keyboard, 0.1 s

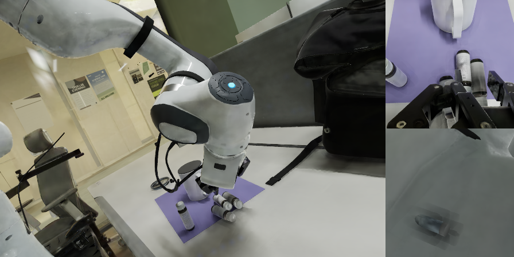R -40 295 591, -25 74 62, 94 2 35, 40. Camera 364, -8 20 98, 92 38 0

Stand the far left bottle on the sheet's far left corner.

> d2 s2
